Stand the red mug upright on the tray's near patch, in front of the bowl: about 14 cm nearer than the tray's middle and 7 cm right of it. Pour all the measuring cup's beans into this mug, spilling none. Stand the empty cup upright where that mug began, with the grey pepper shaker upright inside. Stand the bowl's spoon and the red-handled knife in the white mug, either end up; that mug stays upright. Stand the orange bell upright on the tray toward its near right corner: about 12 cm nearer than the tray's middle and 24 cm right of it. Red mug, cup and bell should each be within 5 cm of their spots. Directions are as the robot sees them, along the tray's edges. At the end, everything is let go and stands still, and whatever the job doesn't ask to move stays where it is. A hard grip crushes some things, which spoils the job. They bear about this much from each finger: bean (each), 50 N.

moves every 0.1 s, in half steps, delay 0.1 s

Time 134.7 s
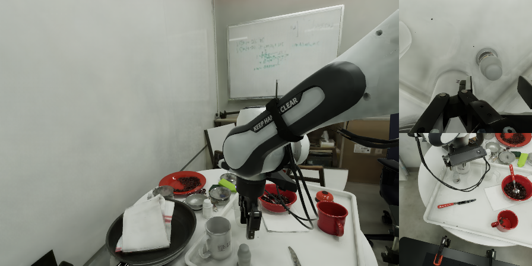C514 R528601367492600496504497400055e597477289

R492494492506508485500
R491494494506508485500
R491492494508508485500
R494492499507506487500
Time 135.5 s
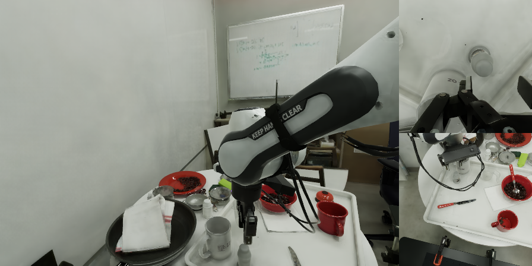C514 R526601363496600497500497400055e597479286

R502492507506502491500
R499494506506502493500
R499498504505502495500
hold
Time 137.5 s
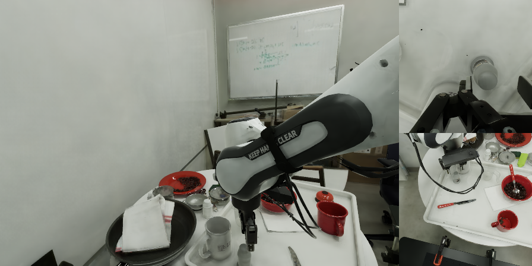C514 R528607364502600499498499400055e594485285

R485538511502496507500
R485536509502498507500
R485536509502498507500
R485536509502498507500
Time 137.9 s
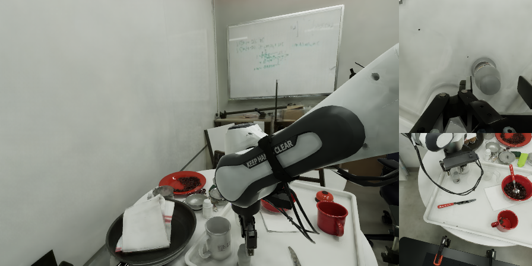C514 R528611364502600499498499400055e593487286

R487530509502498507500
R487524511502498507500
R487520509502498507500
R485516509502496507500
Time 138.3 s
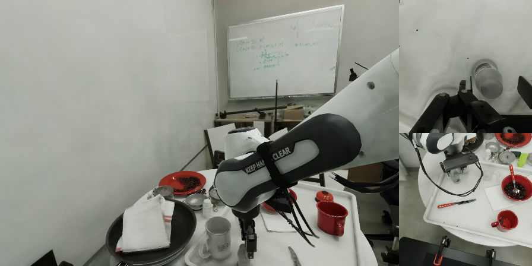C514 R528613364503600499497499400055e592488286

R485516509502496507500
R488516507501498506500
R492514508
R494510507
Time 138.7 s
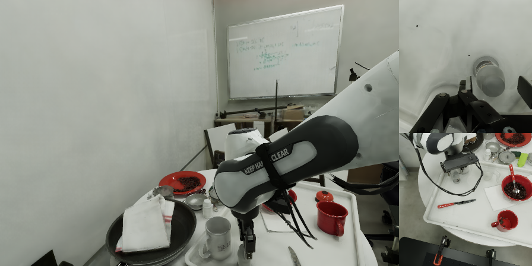C514 R527614364501600499498499400055e592489286

R497504503
R496500499
hold
hold
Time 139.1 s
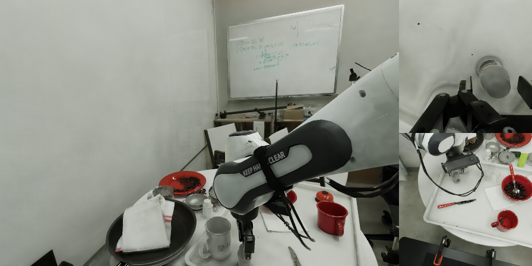C514 R527615365500600500499500400055e591490287

hold
hold
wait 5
R502498499500500500460
R502498499500500500460
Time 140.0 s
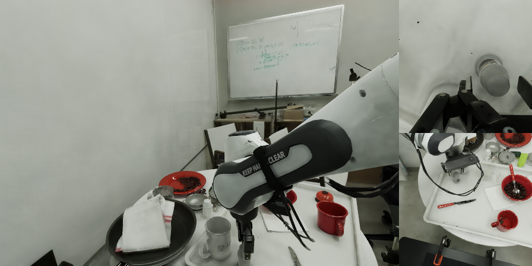C514 R526615365500600500499500400053e591490287

R502498499500500500460
R502498499500500500460
R502498499500500500466
R502498499500500500470
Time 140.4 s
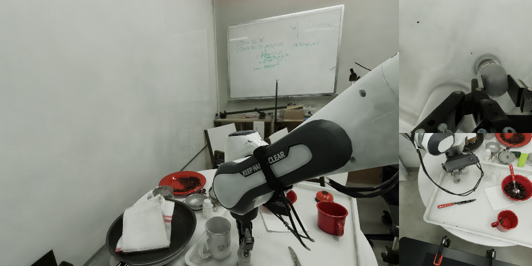C514 R526615365500600500499500400030e591490287

R502498499500500500470
R502498499500500500470
hold
hold
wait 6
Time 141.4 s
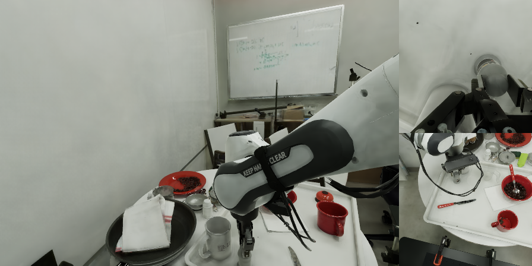C514 R527615365500600500499500400030e592489286

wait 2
R500458502
R500416502
R503384513
R511368523
R518392544
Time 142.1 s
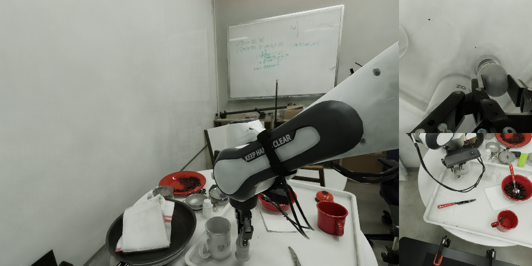C514 R526605367498600502500502400030e593486286

R526424564495502497490
R528454571495502495490
R528476581498500493490
R524488588498498493490
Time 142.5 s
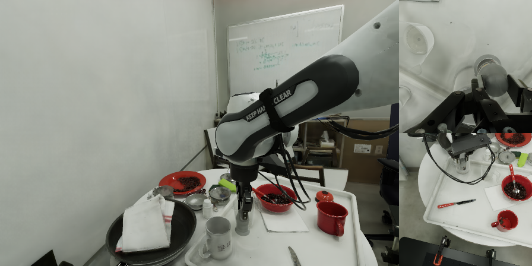C514 R528592376497600501497501400030e596479289

R518492587498496493490
R513492592497494495490
R510492593498494493490
R507496588499494494490
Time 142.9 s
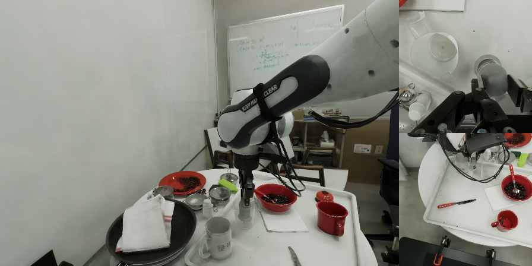C514 R533590390497600500497500400030e593479297

R502502566499494494490
R501506556500494492490
R499510547500494492490
R499512545500494492490
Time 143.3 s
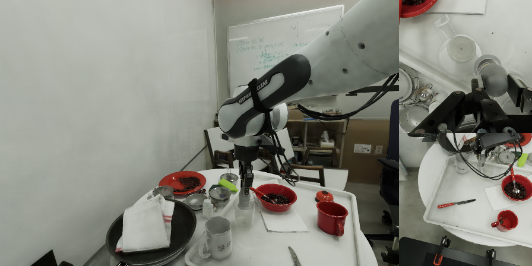C514 R534588398496600500496500400030e592479303

R500512543500494492490
R500512541500496492490
R499512537500496492490
R500512533500494492490
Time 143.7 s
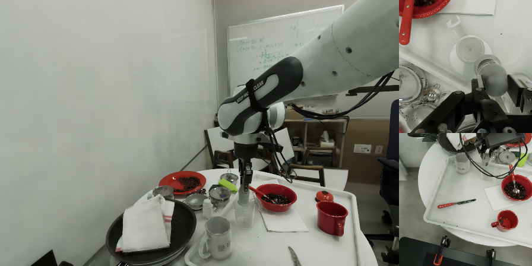C514 R535588403496600500496500400030e591480306

R499512531500494490490
R499512529500494490490
R500512527500494492490
R499512522500496492490
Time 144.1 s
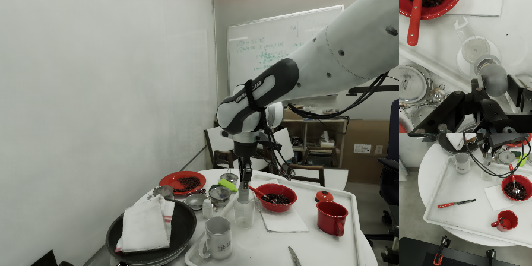C514 R535588406496600500497500400030e590481308

R498512518500496492490
R497512514500496492490
R495512511500494492490
R498512510500496492490
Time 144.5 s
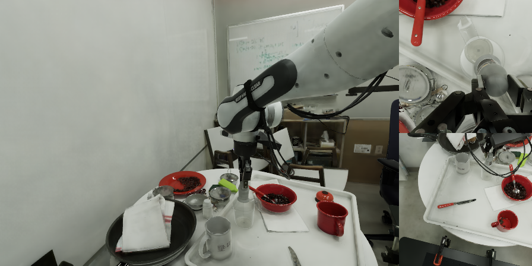C514 R535588407496600500497500400030e590481309

R498512510500496492490
R497512512499496494490
R498508510
R499504506
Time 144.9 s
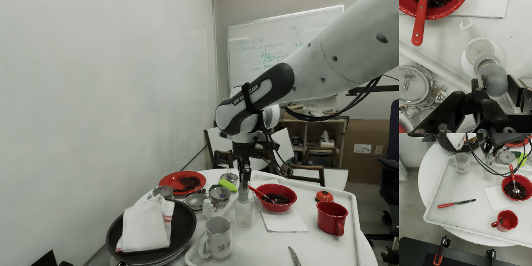C514 R535589408499600500499500400030e589482310

hold
hold
R499496496
R501496496
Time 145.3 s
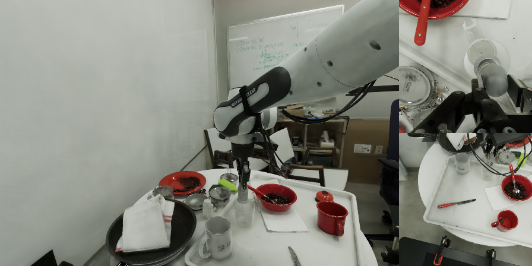C514 R535590409500600500499500400030e588484311

R501496496
R501498496
R501498496
R501498496
R501498496
R501498496
R503528497
R503558497
R502562499
R501576506
R499580514
R496578517
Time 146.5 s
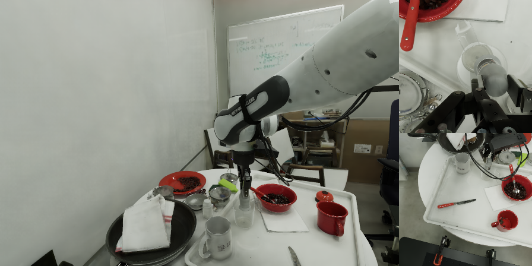C514 R536597407501600498499498400030e588486311

R495562519
R493554521
R489546520505498505490
R487544519505498505490
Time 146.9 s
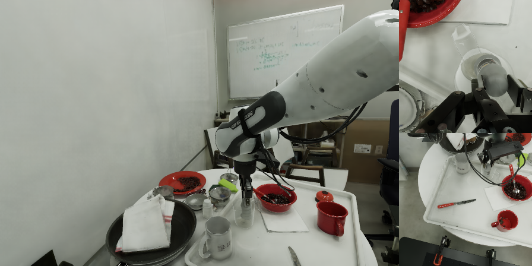C514 R537606407502600498498498400030e586490313

R487542519503498505490
R489540520503496505490
R488536522505496505490
R488536522505496505490
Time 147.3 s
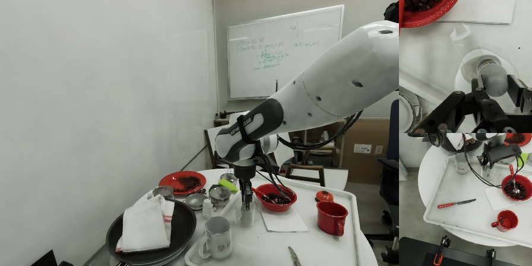C514 R537609407502600498498498400030e585492313

R489536520505498505490
R489532520505498505490
R489528520505498505490
R489522520503498505490
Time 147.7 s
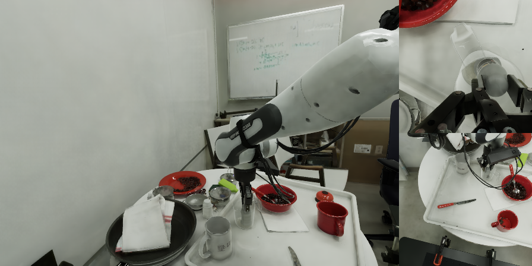C514 R537612407502600498498498400030e585493314

R489518518503498505490
R489516518503498505490
R489516518503498505490
R492514517503498505490
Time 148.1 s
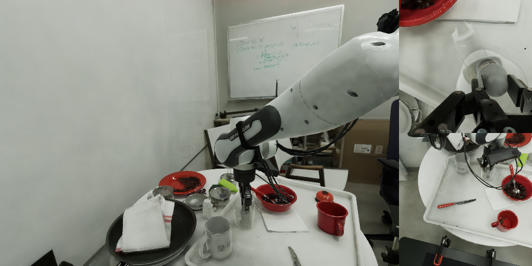C514 R536613408501600499498499400030e584495314

R495512511
R497506505
hold
hold
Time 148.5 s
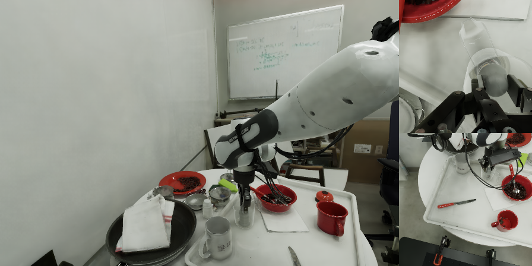C514 R536614409500600500498500400030e584496315

hold
hold
R502498499500500500514
R502498499500500500510
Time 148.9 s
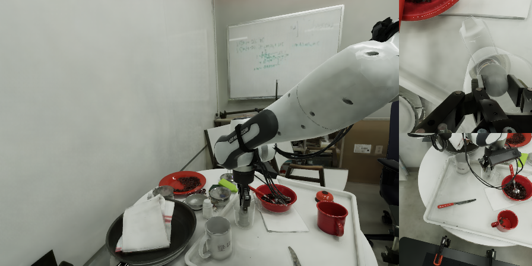C514 R536614409500600500499500400030e584496315

R502498499500500500510
hold
hold
hold
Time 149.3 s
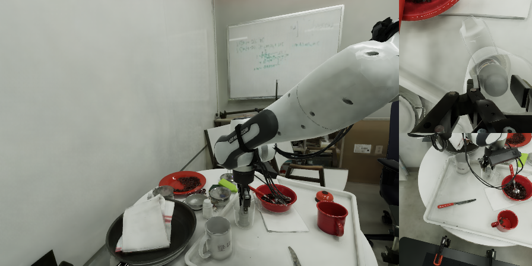C514 R536615409500600500499500400040e584496315

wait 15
R500454500
R500410500
R509386521500500492500
R522380538496502485500
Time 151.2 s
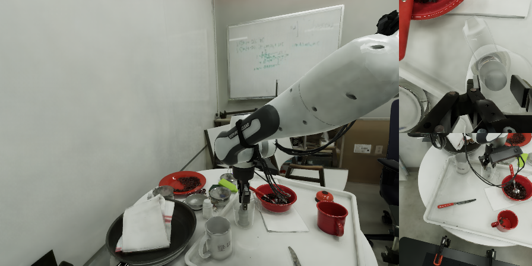C514 R535606411499600502499502400040e585493314

R535416560496506476500
R538452579495508472500
R536482587495508470500
R528500573498506473500
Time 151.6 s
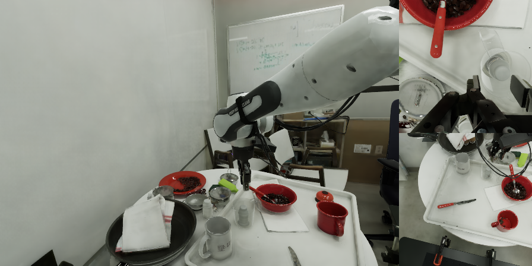C514 R540594419506600499498499400040e586490318

R521510567500506473507
R517514556500504473507
R512514550502504474505
R513514546502504476500
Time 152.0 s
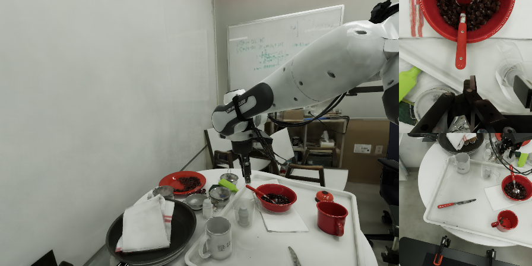C514 R543593427513599498496499400047e586493326

R512512542501504478500
R513510538501504480500
R512510534501504480500
R513508532502504482500
